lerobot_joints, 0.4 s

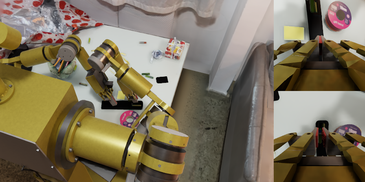R joints -56 102 -156 95 20 -129 -34, 398 -194 55, 7 -24 -97, -96 -29 0, 9. L joints -123 -108 154 -79 -39 83 3, 358 -100 34, -12 -48 -87, -95 -18 24, 0. Camera -210 -411 1032, 55 19 -82, 32 -95 0
{"right_j1.pos": -56.4, "right_j2.pos": 101.5, "right_j3.pos": -155.9, "right_j4.pos": 95.1, "right_j5.pos": 20.2, "right_j6.pos": -129.0, "right_j7.pos": -34.1, "right_grip.pos": 11, "left_j1.pos": -123.1, "left_j2.pos": -107.9, "left_j3.pos": 154.1, "left_j4.pos": -79.2, "left_j5.pos": -39.3, "left_j6.pos": 82.9, "left_j7.pos": 3.1, "left_grip.pos": 0}

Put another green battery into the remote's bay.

{"right_j1.pos": -57.5, "right_j2.pos": 102.8, "right_j3.pos": -156.1, "right_j4.pos": 94.9, "right_j5.pos": 17.9, "right_j6.pos": -130.5, "right_j7.pos": -35.0, "right_grip.pos": 0, "left_j1.pos": -123.3, "left_j2.pos": -108.1, "left_j3.pos": 154.3, "left_j4.pos": -78.7, "left_j5.pos": -39.3, "left_j6.pos": 83.3, "left_j7.pos": 2.9, "left_grip.pos": 0}
